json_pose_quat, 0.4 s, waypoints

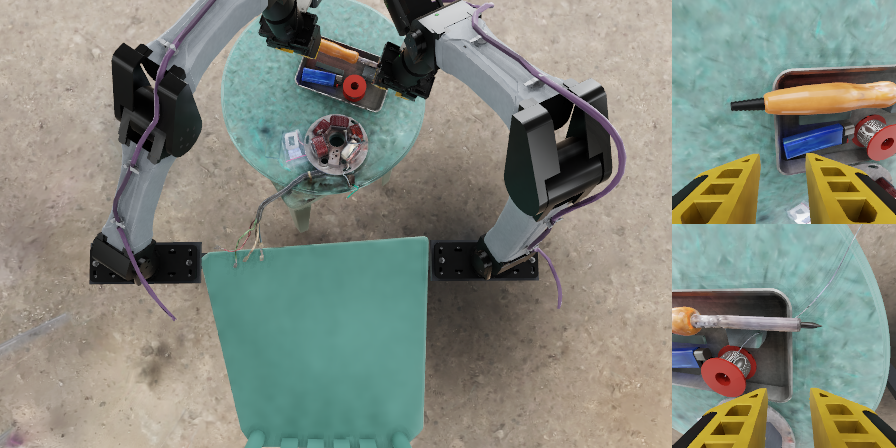R 334 -146 55, 6 18 -98, -34 -92 -19, 26. L 406 27 59, -3 -20 -98, -33 -92 20, 29. Camera 12 -22 854, 7 -2 -100, -1 -100 2
{"right": {"position": [0.334, -0.146, 0.055], "rotation": [0.095, -0.980, 0.176, -0.013], "gripper": 0.026}, "left": {"position": [0.406, 0.027, 0.059], "rotation": [0.104, 0.980, -0.171, 0.001], "gripper": 0.029}}

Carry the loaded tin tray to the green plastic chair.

{"right": {"position": [0.331, -0.141, 0.016], "rotation": [0.094, -0.980, 0.175, -0.013], "gripper": 0.025}, "left": {"position": [0.407, 0.026, 0.017], "rotation": [0.105, 0.980, -0.170, 0.006], "gripper": 0.028}}
